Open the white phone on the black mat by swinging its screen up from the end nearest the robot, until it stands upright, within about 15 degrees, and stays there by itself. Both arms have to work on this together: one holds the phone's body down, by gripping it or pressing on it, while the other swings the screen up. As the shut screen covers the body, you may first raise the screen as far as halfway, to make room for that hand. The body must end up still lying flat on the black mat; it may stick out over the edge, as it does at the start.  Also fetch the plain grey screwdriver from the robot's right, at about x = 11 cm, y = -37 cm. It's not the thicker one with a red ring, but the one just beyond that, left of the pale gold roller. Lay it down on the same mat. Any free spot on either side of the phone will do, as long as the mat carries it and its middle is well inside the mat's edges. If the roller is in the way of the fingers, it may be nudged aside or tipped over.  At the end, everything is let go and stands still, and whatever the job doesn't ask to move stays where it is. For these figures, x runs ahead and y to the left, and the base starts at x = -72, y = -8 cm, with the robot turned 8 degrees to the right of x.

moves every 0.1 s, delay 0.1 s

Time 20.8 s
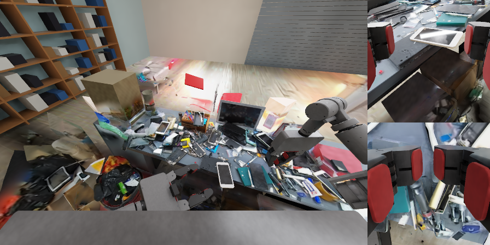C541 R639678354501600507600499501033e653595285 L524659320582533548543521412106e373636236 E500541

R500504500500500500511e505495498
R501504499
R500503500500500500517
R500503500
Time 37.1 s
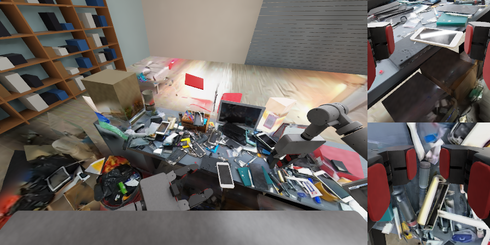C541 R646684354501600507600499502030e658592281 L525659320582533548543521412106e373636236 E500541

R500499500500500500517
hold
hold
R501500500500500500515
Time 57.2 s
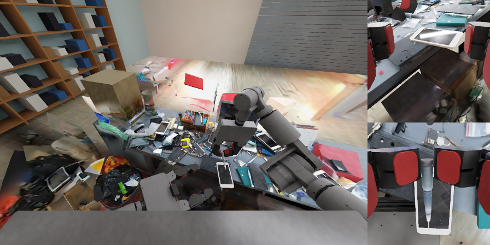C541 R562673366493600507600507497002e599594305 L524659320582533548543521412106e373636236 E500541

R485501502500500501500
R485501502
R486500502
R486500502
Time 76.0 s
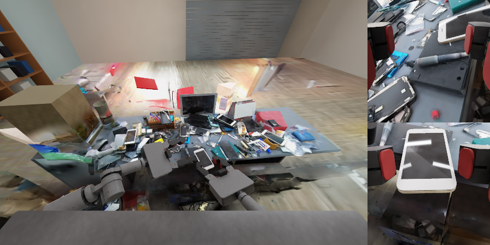C541 R538677359468546583593499537074e636626235 L507665374572539557540543419106e376626263 E500541

R499500503500500500495
R499500503500500500495
R499499502500500500495
R500500501501500500495
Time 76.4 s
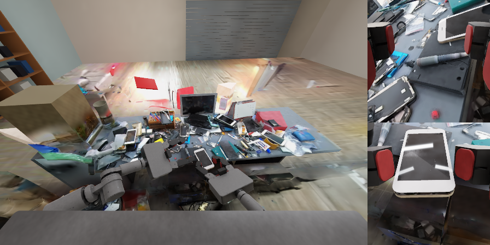C541 R538677361468547583593498537059e635626236 L507665374572539557540543419106e376626263 E500541

R500500500501500500495
R500500500500500500495
R500500500500500500509
hold
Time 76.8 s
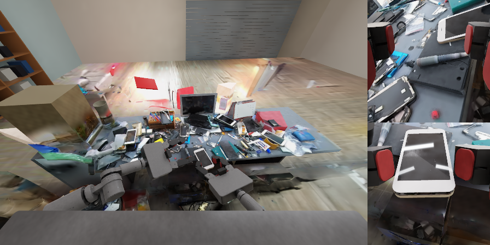C541 R538677361468546583593498537059e635626238 L507665374572539557540543419106e377626263 E500541

R499494502494499500500
R499489505487498500500
R499491505485499498500
R499487506487500496500
R498492503491500497500
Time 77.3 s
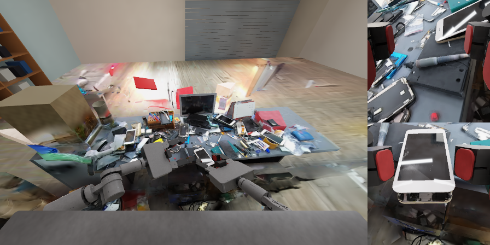C541 R538673363469560574593502538059e632626250 L507665374572539557540543419106e376626263 E500541

R497490505491500497500
R498490506489500496500e468495542
R497492504490499497500e470494535
R497493503491500497500 L502501501
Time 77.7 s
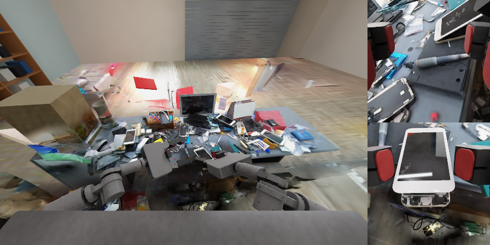C541 R538669365472570565593502537059e623625265 L507665374572539557540543419106e376626263 E500541

R497493504491500497500 L504501502
R497494504492500497500 L505500502
R497492506493500497500 L504501501
R498494504494499498500 L504500501e508504498
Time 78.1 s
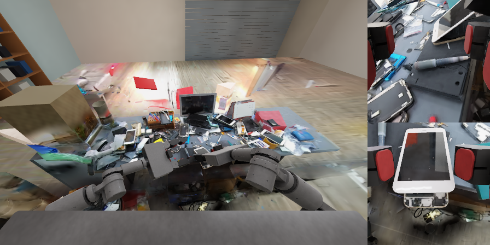C541 R537666368476580555593502536059e613619280 L508666375573539557540543419106e378626263 E500541

R497493504494500498500 L504500501e509504498
R498494503494500498500e483487518 L504500502
R497494503495500498500 L503501501
R498495503496500499500 L503500501
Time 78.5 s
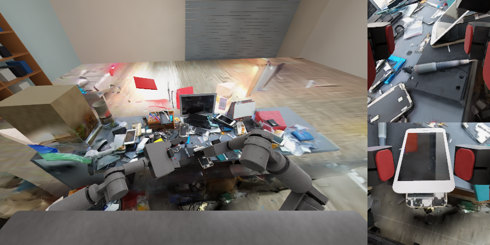C541 R536663370479585548593502536059e607613289 L510666375573539557540543419106e381627263 E500541

R498496503497500499500 L503500501
R499497502497500499500 L502500501
R498497502497499499500 L502500501
R498497502497500499500 L502500501
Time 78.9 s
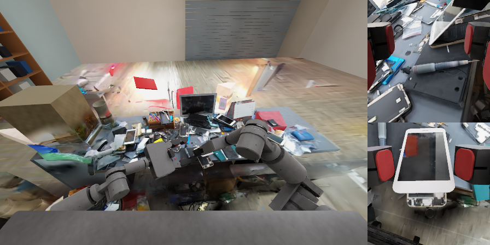C541 R536662371481588544593503536059e603608293 L511666376573539557540543419106e382628263 E500541

R499496503496500499500 L502500501
R499496503496500498500e497483514 L502501501
R498496503497500498500e497483513 L503501501
R498496503497500499500 L502500501
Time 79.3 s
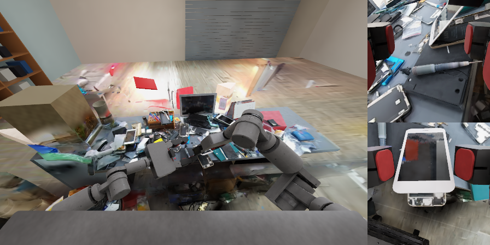C541 R536661372483590539593502537059e601603298 L512666376572539557540542419106e383628263 E500541

R499497503496500499500 L502500501
R498496503496500499500 L502500501e507503497
R498497502 L502500501e507503497
hold
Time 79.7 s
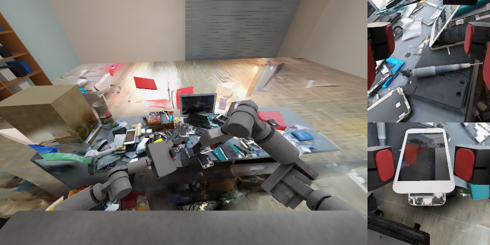C541 R535660373485593535593502536059e598597301 L513666377572539557540543419106e384628263 E500541

hold
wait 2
L502501500
L503501501
L504501502
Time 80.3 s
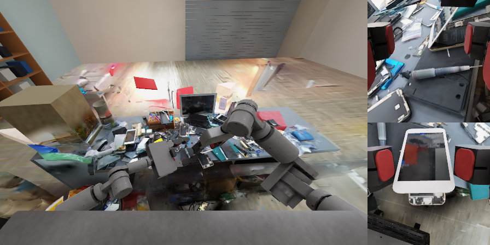C541 R535660373485593534593502536059e598597302 L514666377573539557540543419106e385629263 E500541

L504501502
L502501501
L502500501
L503501501
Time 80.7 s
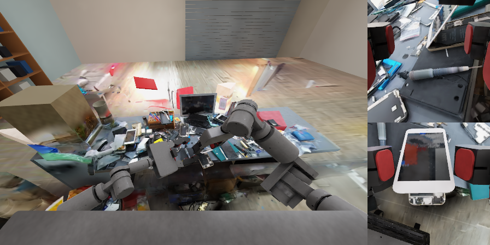C541 R535660373485593534593502536059e598597302 L515667377573539557540542419106e387629263 E500541

L504501502
L504502502
L503501501
L502500501
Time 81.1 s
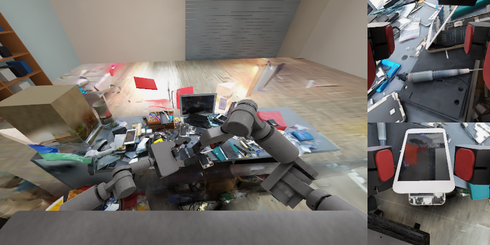C541 R535660373485593534593502536059e598597302 L516668378572539557540542419106e388629264 E500541

L503500502
L504501502
L504501501
L502501501
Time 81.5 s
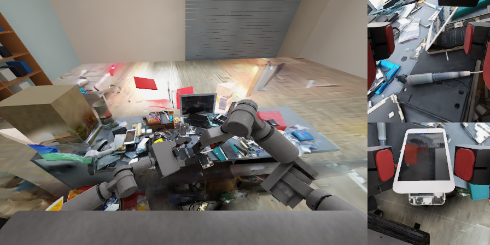C541 R535660373485593534593502536059e598597302 L517668378572539557540542419106e389629264 E500541

L503501501
L504501502
L504500502
L504500502
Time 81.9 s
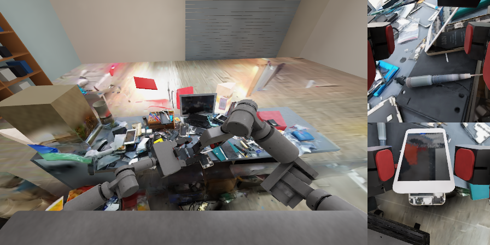C541 R535660373485593534593502536059e598597302 L518669379572539557540542419106e391629265 E500541

L502500501
L502501501
L503501501
L504501502
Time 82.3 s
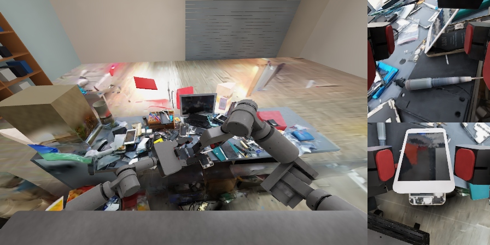C541 R536660373485593534593502536059e598597302 L520669380572539557540542419106e392629265 E500541

L504501502
L500500500
R500500500500500500495 L500500500
R500500500500500500495
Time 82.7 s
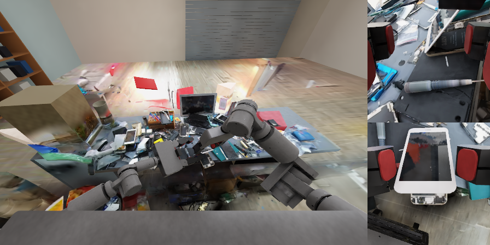C541 R536660373485593534593502536058e598597302 L521669380572539557540543419106e393629266 E500541

R500500500500500500495
R500500500500500500509 L500502500
L500503500
hold
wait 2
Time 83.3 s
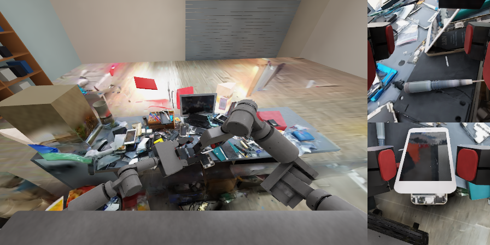C541 R536660373485593534593502536058e598597302 L521670380573539557540543419106e393629266 E500541

hold
L500498500
L500496500
L499496500
L500498500
L501497500
L501496500
